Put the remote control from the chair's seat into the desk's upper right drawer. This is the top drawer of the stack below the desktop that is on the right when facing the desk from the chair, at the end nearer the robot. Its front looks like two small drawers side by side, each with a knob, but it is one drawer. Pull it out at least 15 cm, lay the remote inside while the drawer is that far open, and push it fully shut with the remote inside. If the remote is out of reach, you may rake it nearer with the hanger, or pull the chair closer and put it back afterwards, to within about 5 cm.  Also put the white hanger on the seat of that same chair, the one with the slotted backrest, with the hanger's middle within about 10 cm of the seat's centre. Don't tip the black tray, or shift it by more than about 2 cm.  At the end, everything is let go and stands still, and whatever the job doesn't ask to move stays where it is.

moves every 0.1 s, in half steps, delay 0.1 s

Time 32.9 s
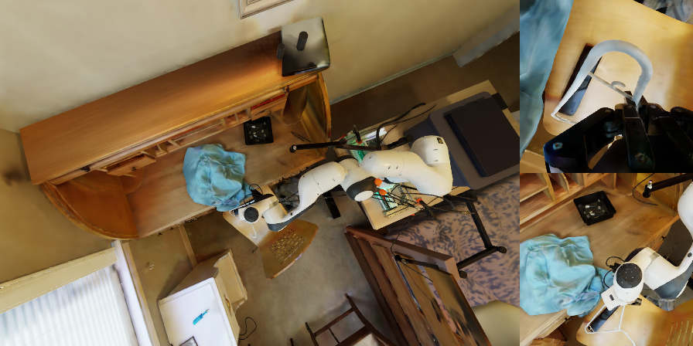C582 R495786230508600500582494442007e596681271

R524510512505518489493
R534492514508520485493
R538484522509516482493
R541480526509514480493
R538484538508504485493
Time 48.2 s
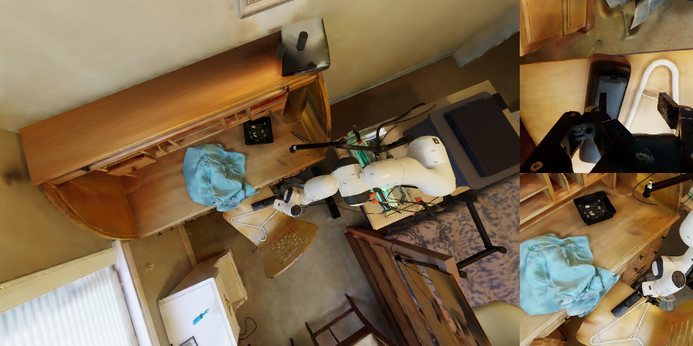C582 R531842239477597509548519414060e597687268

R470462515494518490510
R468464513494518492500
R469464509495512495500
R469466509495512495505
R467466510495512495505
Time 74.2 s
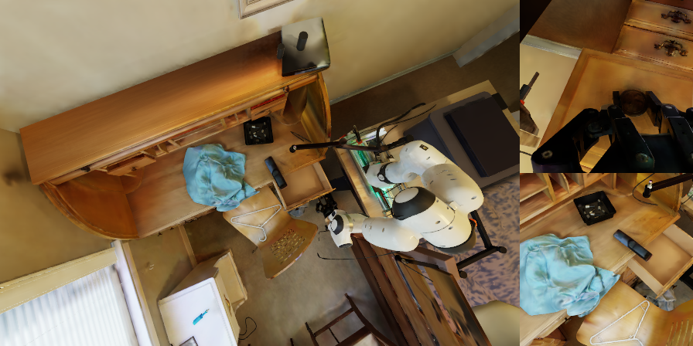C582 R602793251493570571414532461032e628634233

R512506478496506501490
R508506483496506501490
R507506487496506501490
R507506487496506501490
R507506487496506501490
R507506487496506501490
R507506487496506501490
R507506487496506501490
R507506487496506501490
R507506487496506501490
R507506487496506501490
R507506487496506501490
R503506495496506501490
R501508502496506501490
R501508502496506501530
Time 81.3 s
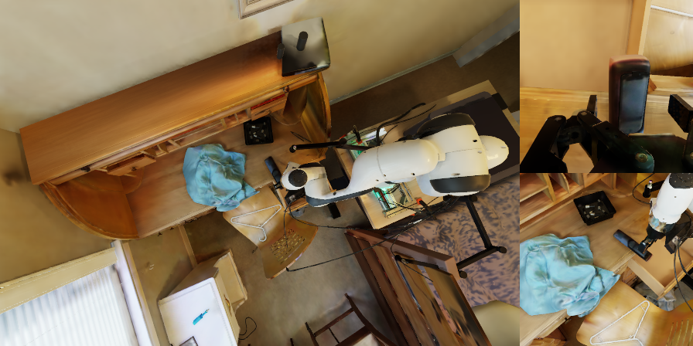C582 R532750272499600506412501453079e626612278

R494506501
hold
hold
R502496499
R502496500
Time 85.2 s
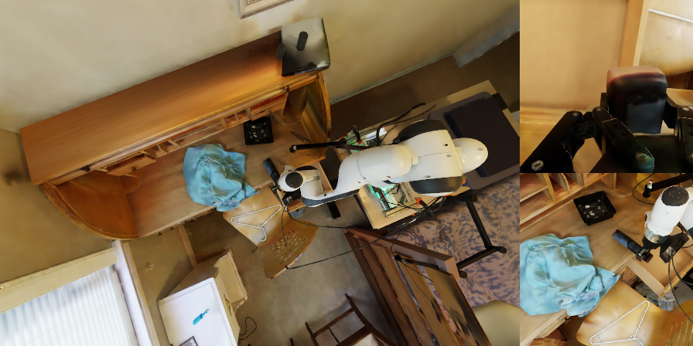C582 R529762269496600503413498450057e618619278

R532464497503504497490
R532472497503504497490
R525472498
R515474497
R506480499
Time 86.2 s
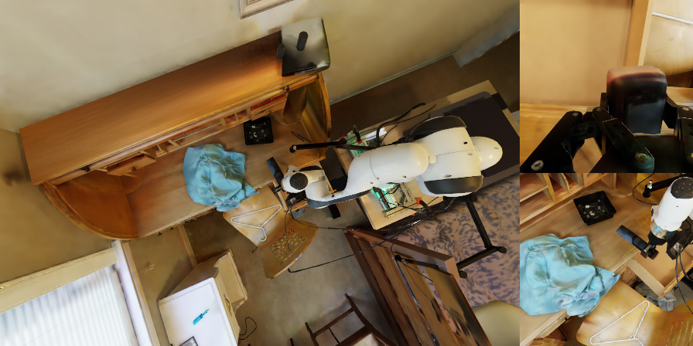C582 R533756268497600504412500452057e623614277

R493506496
R492506498
R492506498
R492506500
R492506500
R492504500
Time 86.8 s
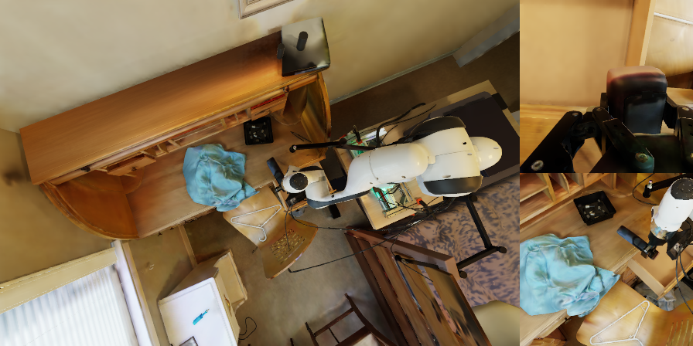C582 R533756268498600504412500452057e623614277

R490502500
R492500498
R494500499
hold
hold
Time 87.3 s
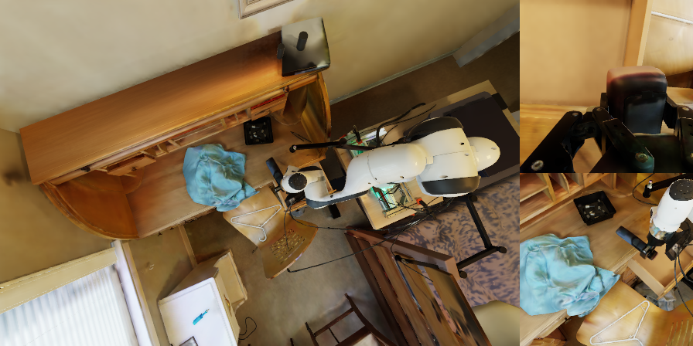C582 R532757268497600504412500452057e622615277

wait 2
R516500500500488500490
R533500502500476498490
R553498503499460498490
R569496503497450497490
R582490503497444497490
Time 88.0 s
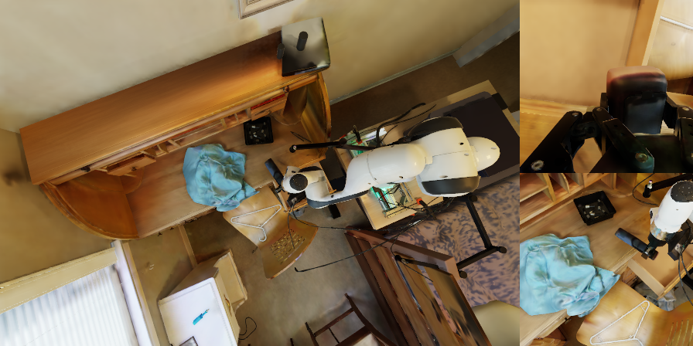C582 R534758268497600505418501442057e623615278

R587482507497442497490
R591478508496442499490
R591478508496442499490
R591478508498440500490
R591480508498440500490
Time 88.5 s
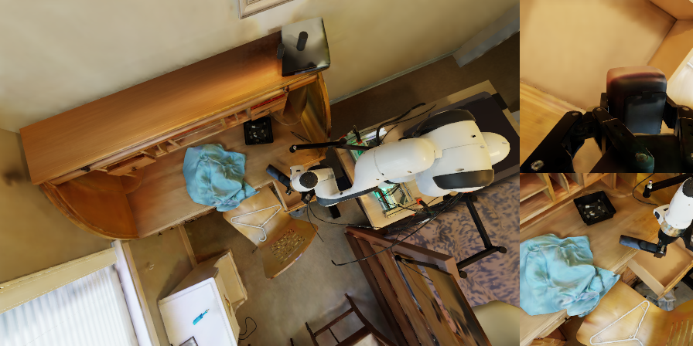C582 R546759268498600502443501418057e627611281

R589480507498440500490
R589480507499440498490
R588480509499440498490
R588480509498440500490
R594492511498440500490
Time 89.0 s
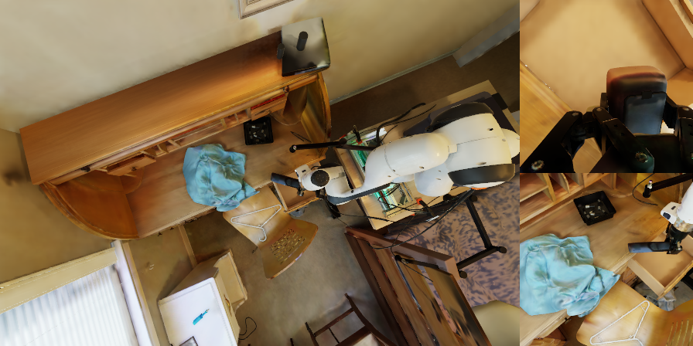C582 R558758269500600501475501403057e633607283

R600504512498440500490
R598526512500452500490
R590546512500464502490
R584560510500472502490
R564552509500480502490
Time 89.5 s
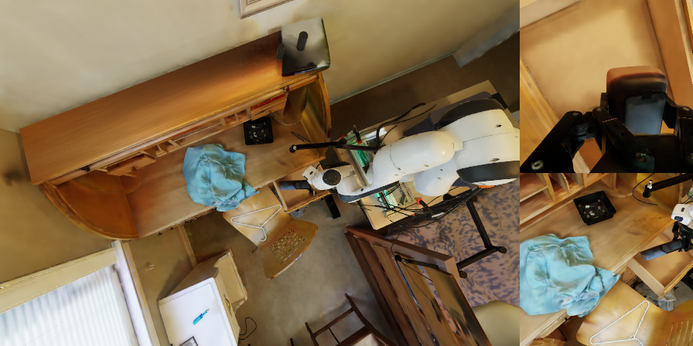C582 R573763270500600500505500400057e636605284

R548564507498486500490
R533574502498492500490
R527588500500494500490
R521576497
R514582495
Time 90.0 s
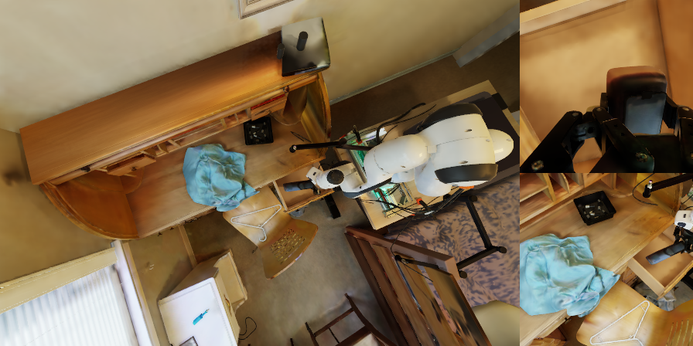C582 R581776271500600500513500401057e627611284

R503586497
R497590497
R496580499
R496576499
R496566499
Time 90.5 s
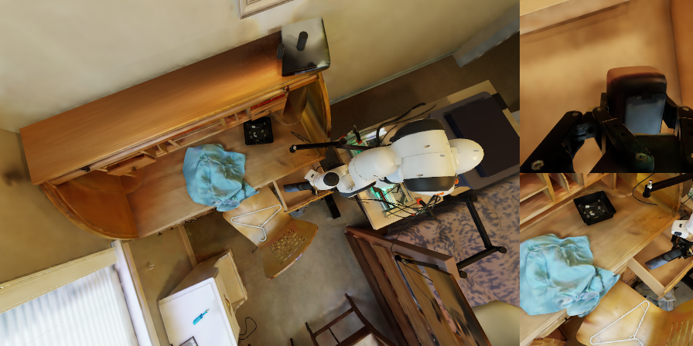C582 R582790271500600500514500401057e615622278

R496556499
R496546499
R497532497
R497526497
R499520498
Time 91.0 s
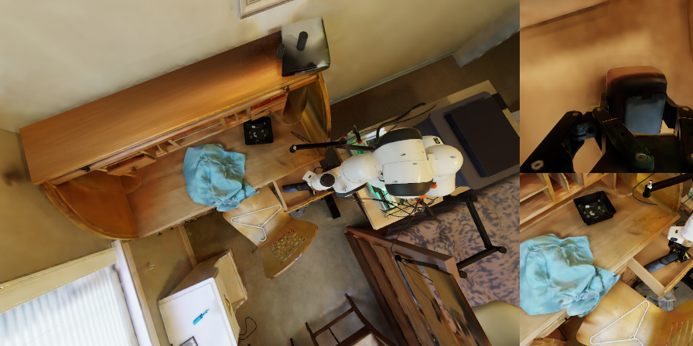C582 R582799271500600500514500401057e608631276

R498518500
R500518500
R500518500
R500518498
R500514498
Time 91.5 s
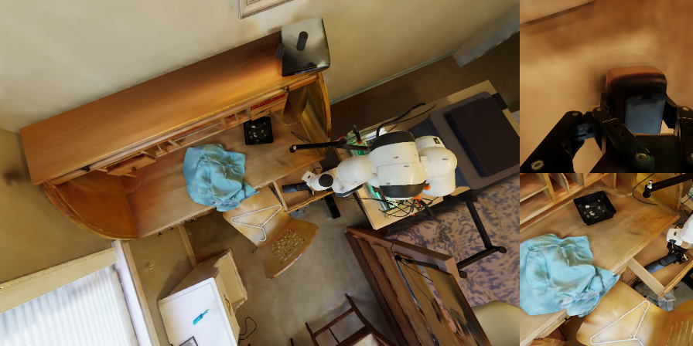C582 R581803271500600500514500401057e606635275

R500508498
hold
hold
hold
hold
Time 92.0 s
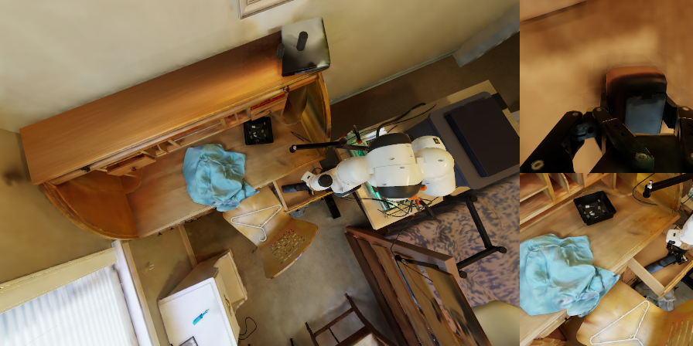C582 R581805271500600500514500401057e605637275

hold
R504498499
R504498499
R504498501
R504498501
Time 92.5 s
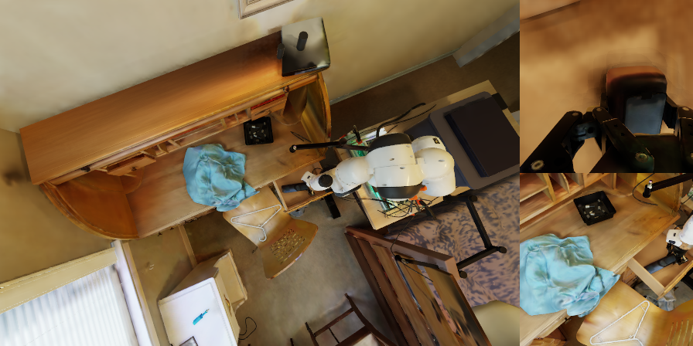C582 R581805271500600500513500401057e605637274

R504498501
R504498501
hold
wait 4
R500498500500500500518
R500498500500500500518
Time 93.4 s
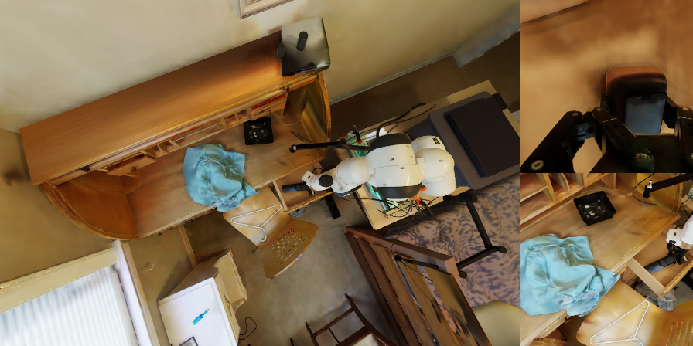C582 R582805271500600500513500401057e605637274

R500498500500500500518
R500498500500500500511
hold
hold
hold
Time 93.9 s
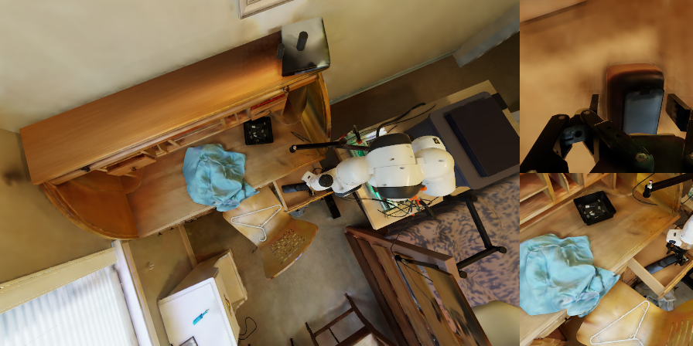C582 R581805271500600500513500401075e605637274

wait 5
R500468500
R500436500
R502392500
R505358503500502498500
R509354498499518498500
R514360495499534498500
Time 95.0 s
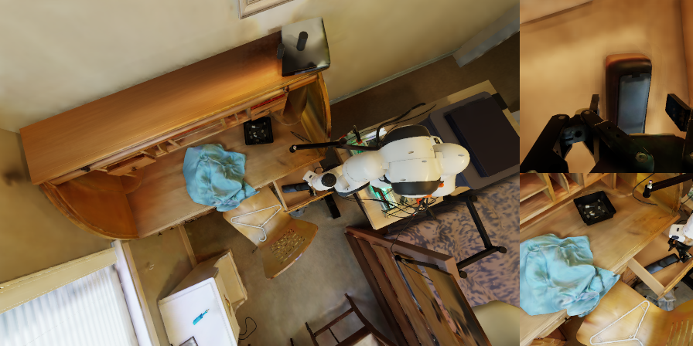C582 R580792270499600500513500401075e613626277

R520380493501544496500
R523398489501550496500
R524414479502552499500
R523424473502554499500
R528444453507552504483
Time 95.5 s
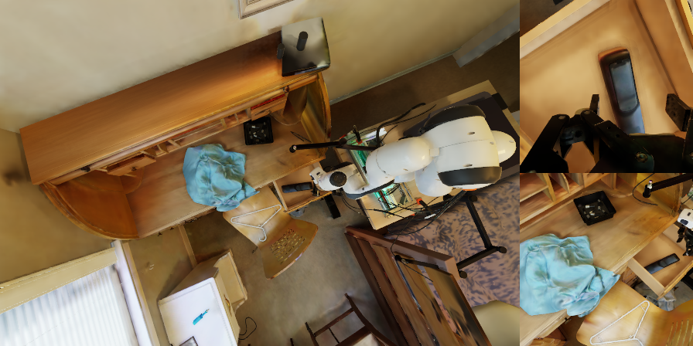C582 R581772268498600500486500401075e630609281

R532462436512550509483
R538480419517548514470
R541494409520546517481e549496382
R537500406524546520469e549504376
R531504407526548521476e553510375
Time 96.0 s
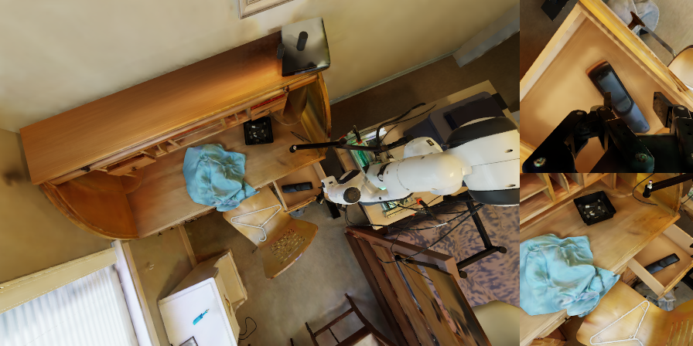C582 R588766257492599509458505410045e641604270

R530508404529548524471e555516375
R528512404531548524481e554522379
R509538420533542525474
R492564440533534525481
R477570468530524522491
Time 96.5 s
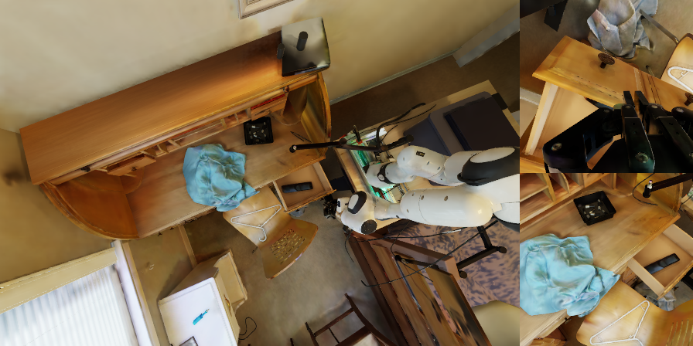C582 R598767239486596525434510426005e651605252

R468586488527516517500
R467590500523508514500
R468590503520504511500
R471584499517502508500
R477574492513500507500
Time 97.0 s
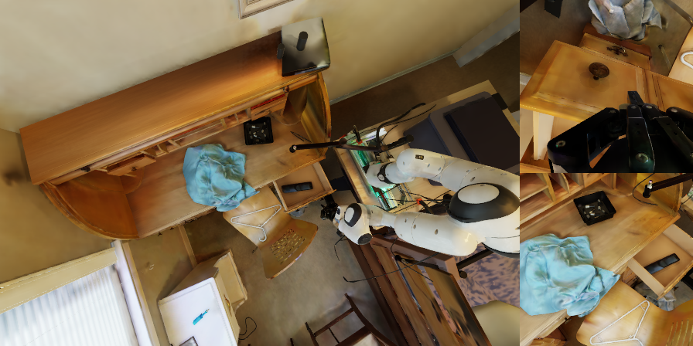C582 R596778238480590539427513433000e652616234

R480564489509500504500
R482556487507500504500
R487548486505500503500
R487544486
R491542487503500503500
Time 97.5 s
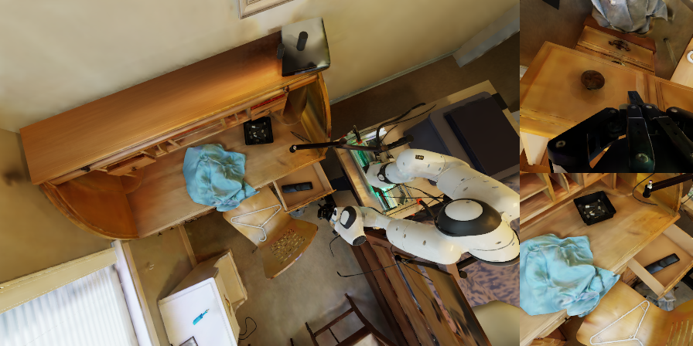C582 R594785238478587544426515434000e651624226

R490542489
R492542490503500503500
R493536488
R493532488
R493526486
